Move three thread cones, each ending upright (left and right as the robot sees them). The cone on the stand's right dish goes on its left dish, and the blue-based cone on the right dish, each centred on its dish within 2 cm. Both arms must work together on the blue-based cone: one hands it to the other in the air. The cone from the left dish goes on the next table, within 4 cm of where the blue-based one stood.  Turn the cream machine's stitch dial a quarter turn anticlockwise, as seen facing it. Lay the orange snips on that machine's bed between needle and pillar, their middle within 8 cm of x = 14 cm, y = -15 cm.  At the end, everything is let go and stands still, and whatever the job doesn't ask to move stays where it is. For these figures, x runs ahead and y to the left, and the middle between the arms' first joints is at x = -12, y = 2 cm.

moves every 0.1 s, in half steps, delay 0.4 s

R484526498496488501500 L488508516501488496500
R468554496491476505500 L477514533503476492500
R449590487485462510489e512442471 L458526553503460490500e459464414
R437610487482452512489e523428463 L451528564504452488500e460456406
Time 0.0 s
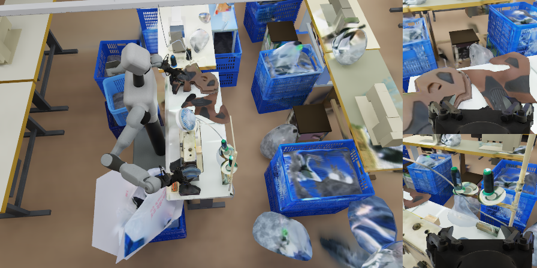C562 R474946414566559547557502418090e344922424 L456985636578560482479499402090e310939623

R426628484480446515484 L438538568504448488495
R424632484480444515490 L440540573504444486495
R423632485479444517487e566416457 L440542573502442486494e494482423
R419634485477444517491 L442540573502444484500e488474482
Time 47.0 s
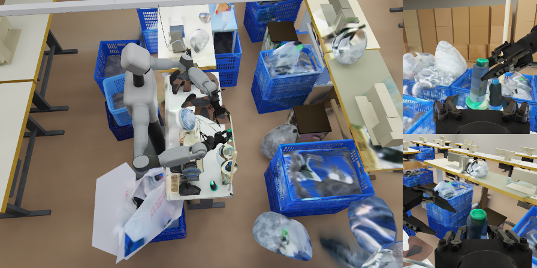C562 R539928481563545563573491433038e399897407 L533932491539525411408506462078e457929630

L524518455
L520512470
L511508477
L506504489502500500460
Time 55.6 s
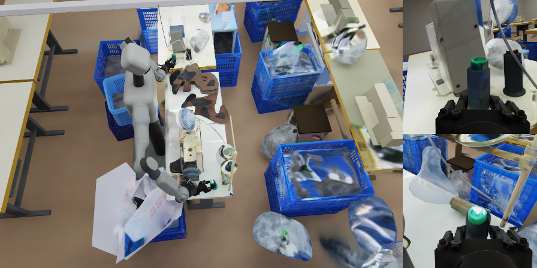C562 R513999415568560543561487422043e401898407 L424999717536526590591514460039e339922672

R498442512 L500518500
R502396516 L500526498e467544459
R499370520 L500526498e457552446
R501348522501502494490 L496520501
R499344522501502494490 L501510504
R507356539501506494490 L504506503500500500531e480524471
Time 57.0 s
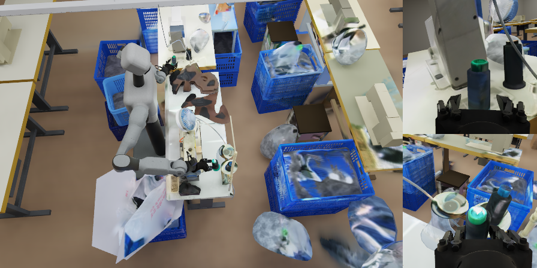C562 R518958440574560530545488412043e371895409 L423999717535525590591514460069e330934658

R560536577 L475486430e452508437
R535544539 L477486444
R515548520 L484488457
R503538505 L491496475e477506459
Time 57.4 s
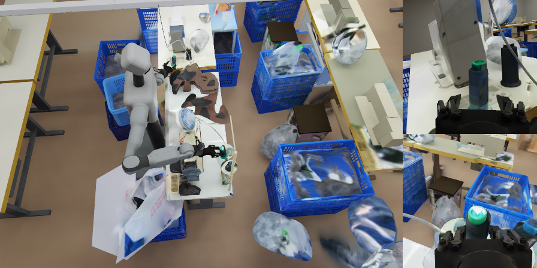C562 R533956461576559526541487410043e385897407 L419999706536525590591514460069e324935652

R500528500 L496502487e480512457
R500514500500500500522
R500508500500500500522 L502496502
R502506498500500500519
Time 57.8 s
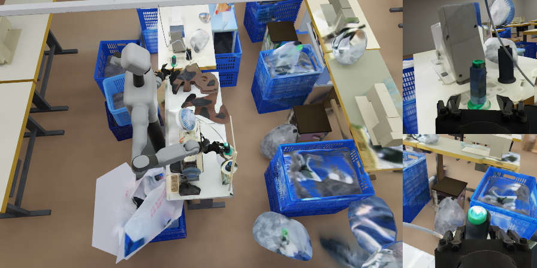C562 R537963466576559527542487410043e396897407 L416999697536526590591514460069e318936644

R500506498498500502506 Le494504485
R498506500 Le494504485
R500504502
hold
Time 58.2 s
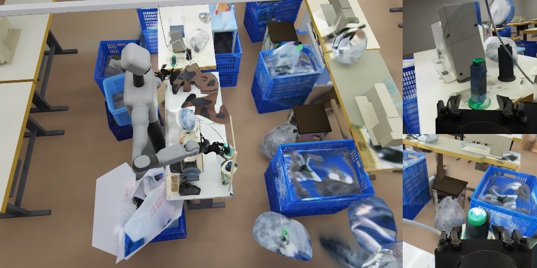C562 R538964466576559527542487410063e396897407 L416999697535526590591514460069e316937640

hold
hold
hold
R487492494
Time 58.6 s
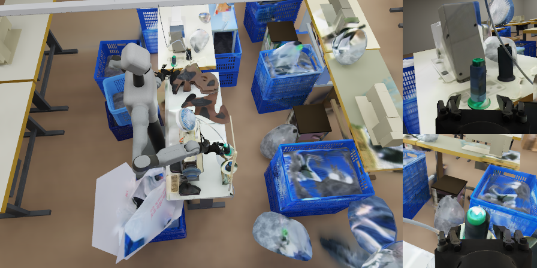C562 R538965466576559527542487410063e396897407 L416999697535526590591514460069e316937639

R473482490
R458466484
R450456479
R445452474
R445450472
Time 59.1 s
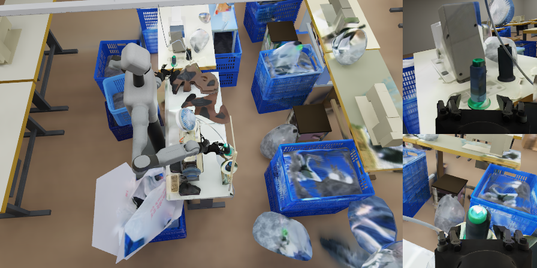C562 R535964466575560527542487410063e393897407 L416999697535526590591514460069e316937639

R455458476
R464464481
R479480489
R493490495
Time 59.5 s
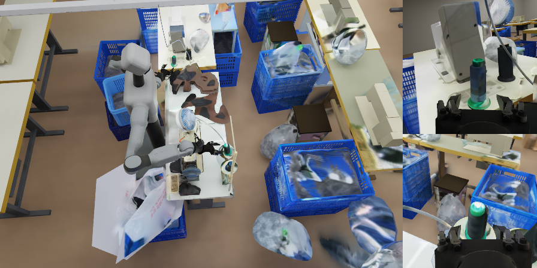C562 R525956462575560527543487411063e382897407 L416999697535526590591514460069e316937639

R498496498
hold
hold
hold
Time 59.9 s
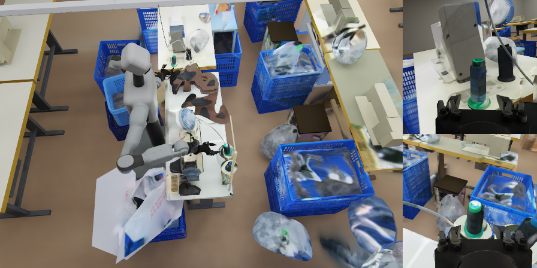C562 R520952460576560526542487410063e374897408 L416999697535526590591514460069e316937639

hold
hold
hold
hold
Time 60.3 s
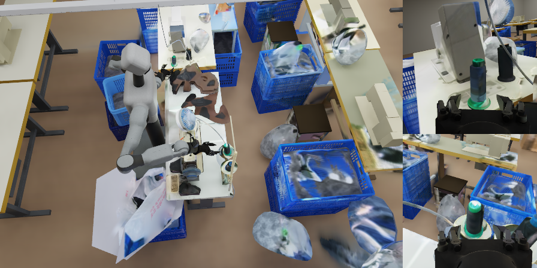C562 R520952460576560526542487410063e374897408 L416999697535526590591514460069e316937639

hold
hold
hold
hold
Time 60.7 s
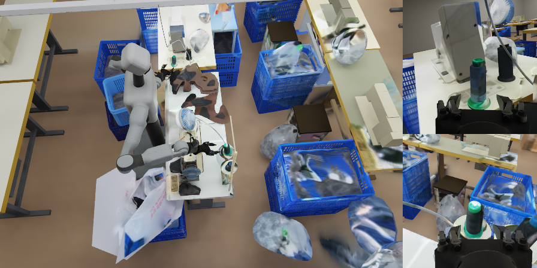C562 R520952460576560527542487410063e373897408 L416999697535526590591514460069e316937639

hold
hold
hold
hold
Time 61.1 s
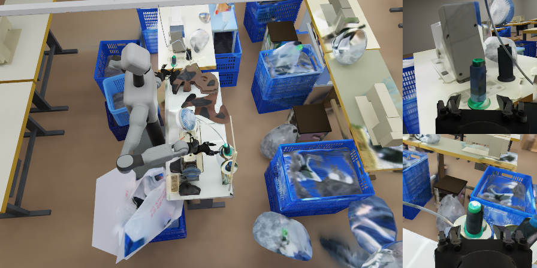C562 R520952460576560527542487410063e373897408 L416999697535526590591514460069e316937639

done
